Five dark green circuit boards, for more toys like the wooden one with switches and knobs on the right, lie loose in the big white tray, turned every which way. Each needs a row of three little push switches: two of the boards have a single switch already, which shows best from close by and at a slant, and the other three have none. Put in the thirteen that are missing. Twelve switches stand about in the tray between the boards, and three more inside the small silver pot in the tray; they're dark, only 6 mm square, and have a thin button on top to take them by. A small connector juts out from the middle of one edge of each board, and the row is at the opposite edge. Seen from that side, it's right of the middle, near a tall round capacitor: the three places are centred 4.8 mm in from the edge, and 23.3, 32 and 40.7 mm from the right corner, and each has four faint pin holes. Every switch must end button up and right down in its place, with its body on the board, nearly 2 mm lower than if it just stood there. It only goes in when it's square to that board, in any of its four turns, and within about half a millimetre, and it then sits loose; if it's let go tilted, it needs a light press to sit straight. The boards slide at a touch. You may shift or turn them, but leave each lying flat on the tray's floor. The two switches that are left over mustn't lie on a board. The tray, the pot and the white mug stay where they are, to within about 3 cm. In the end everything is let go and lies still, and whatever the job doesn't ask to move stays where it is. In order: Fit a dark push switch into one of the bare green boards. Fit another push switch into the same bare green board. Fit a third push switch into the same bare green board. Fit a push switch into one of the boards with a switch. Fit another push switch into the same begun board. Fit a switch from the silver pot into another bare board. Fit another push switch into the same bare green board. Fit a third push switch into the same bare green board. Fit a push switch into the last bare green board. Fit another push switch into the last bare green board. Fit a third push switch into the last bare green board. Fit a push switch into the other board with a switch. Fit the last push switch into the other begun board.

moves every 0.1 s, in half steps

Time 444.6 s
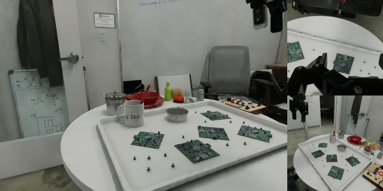C515 R564494342508599485419497441084e634401263

R489512503500500500460
R477524507502500501460
R450536513505498503460
R428546517505498503460
R418546518505500503460
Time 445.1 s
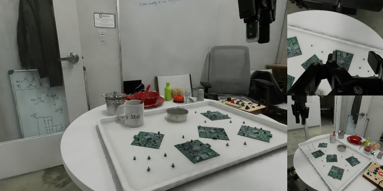C515 R559498344507599487420498440049e631400266

R410544521505502503464
R403540525503502503473
R397536527504502505483
R419524522501502504492
R419526522501502504500
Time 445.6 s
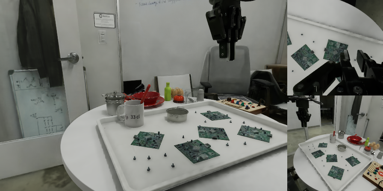C515 R545506347506599491421499439017e623398276

R415528523503502503500
R406534526506502505500
R423526521
R422530525
R419532529504502501500
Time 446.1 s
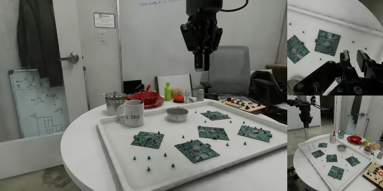C515 R532512350503600493421498439017e615398285

R410538533507500502500
R425530527
R422534525
R419536529506502500500
R407540532507502502500
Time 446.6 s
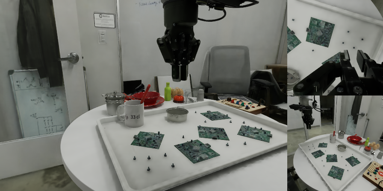C515 R520518354502600496421499438017e607400295

R423532527507502502500
R422538525
R419542529505500503500
R417542529505500503500
R424552525
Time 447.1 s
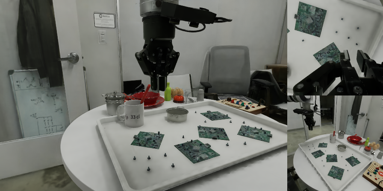C515 R508526357501600498422499437017e598404304

R434560522
R451574519
R467586516
R479594515
R485596513
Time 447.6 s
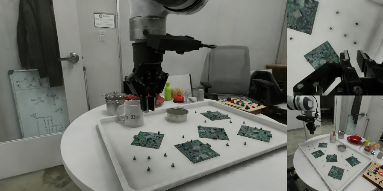C515 R502540358500600498422499437017e590410313

R487596512
R489594512
R488588510
R488578510
R489566512
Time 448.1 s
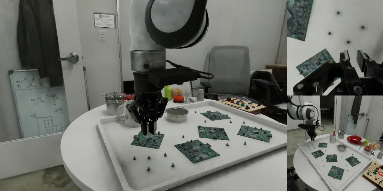C515 R502557358501600497422499437017e583417319

R487542512
R488532514506502500500
R488526514506502500500
R487524512506502500500
R489522512
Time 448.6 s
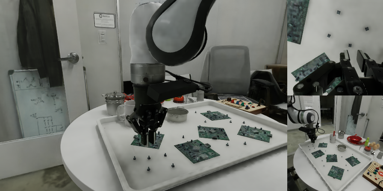C515 R502564358501600498422499437017e580421322

R489522512
R491520511
R491520511
R491520511
R489514512
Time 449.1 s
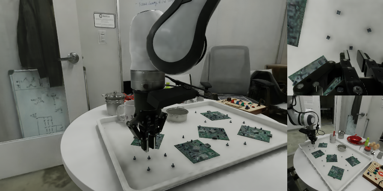C515 R502568358501600498422499438017e578423323

R489508512
R489504514
R491500513
R491500513
R492500509
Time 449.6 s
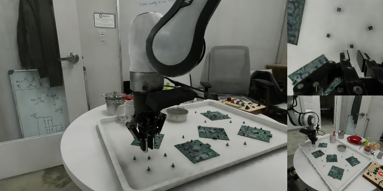C515 R501568359501600499422500438017e578423323

R495502504
hold
hold
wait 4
R499506498
R499512496
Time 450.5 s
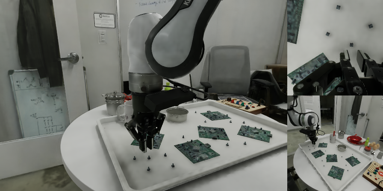C515 R500569360501600500421501438017e577424323

R499518496
R499516496
R499512498
R498506499
R496504501
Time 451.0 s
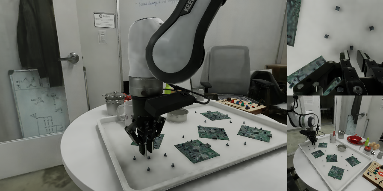C515 R500571359500600500421500438017e576425324

R496506501
R500510500
R505514496
R507514496
R505510496
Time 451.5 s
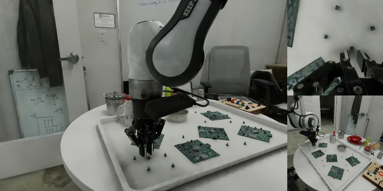C515 R500573359500600500421500438017e575426324

R505504496
R503500497
R503498497
R503498497
R503498497
R504498499
R504498499
R504498499
R504498499
R503498497
R503498497
hold
R502496499500500500484
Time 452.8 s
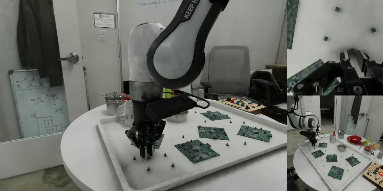C515 R501574359501600500421500438016e575426324

R502496499500500500484
R500496500500500500486
R500496500
hold
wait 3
R504478499
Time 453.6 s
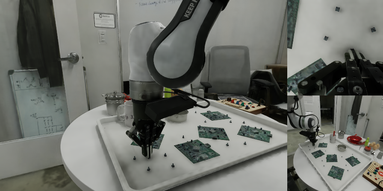C515 R501573359500600500421500438001e575426324

R504458499
R505444496
R508438493
R526454490495506497499
R543472489495512497499
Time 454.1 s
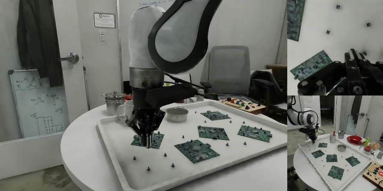C515 R501565360499600502421501439001e579421321

R570488489495520497499
R589496490495528497499
R600498493496532499499
R574496495496524501499
R574500495497522503499
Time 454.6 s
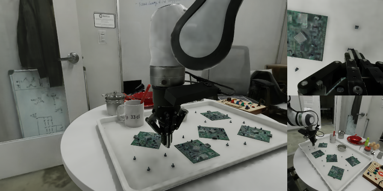C515 R516565359502600501413502451001e584416319

R570502496499522502499
R572506495499522502499
R561506496499520502499
R551504497499514502499
R541502498499510502499
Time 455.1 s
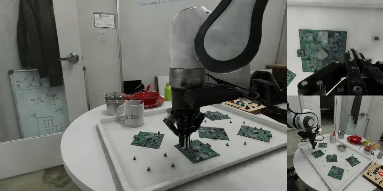C515 R528566358502600500408502460001e588413318

R529500500499508502499
R516508499499506502499
R506512500
R498518501
R495522504
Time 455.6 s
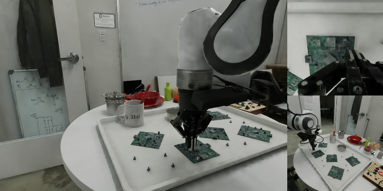C515 R532567358501600500407501462001e589413318

R493526504
R491530505
R490530503
R490526503
R489522503
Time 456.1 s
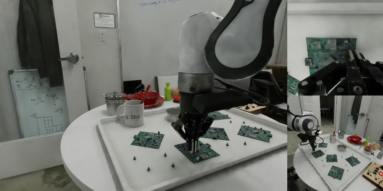C515 R532569358501600500407501463001e588414319

R487518506
R487516506
R487514506
R489510505
R491506505
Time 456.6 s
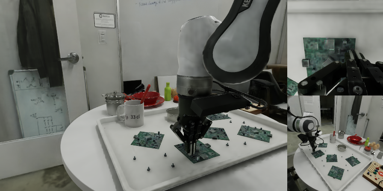C515 R531571358501600500407501463001e587415320

R495502504
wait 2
R501498498
R503498497
R503498497
R503498497
R504498499
R504498499
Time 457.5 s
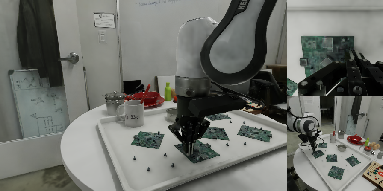C515 R530572359500600500407500463001e586416320

R504498499
hold
R502500499
R502502501
hold
R502504501
R502506499
R502506499
R500508500
R500508500
R500506500
R500506500
R498506501
R498506501
R498504501
R497502503
R497502503
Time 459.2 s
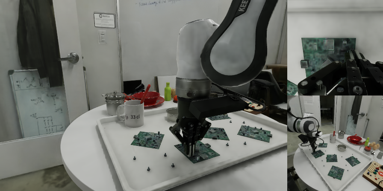C515 R531573358501600500407501464001e586416321

R497500503
hold
hold
hold
hold
R499500502
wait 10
R502502499
hold
R500504500
R500504500
R500504500
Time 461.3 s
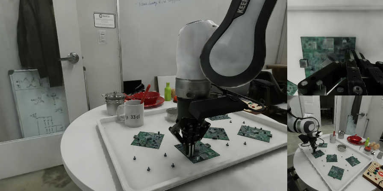C515 R531573359501600500407500463001e586416321

R500504500
hold
hold
hold
hold
hold
R498504501
R498504501
R498504501
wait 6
R503492497
R507482494
R505484494
R503484497
R499488498
R498490499
R499490498
R499490498
R499490498
R499490498
R499490498
R501490498
R501492498
R501492498
R501492496
R503492495
R503492497
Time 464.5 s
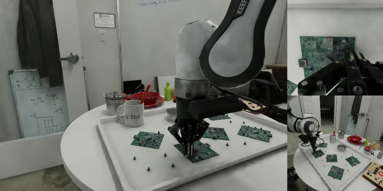C515 R530573359500600500407500463001e586417321

R503492497
R506492498
R505494496
R505496496
R505498496
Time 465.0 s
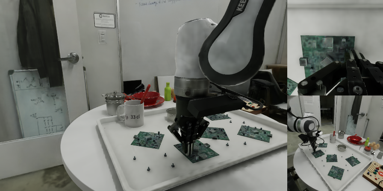C515 R530572359501600500407501463001e586416321

R505500496
R503502497
hold
hold
hold
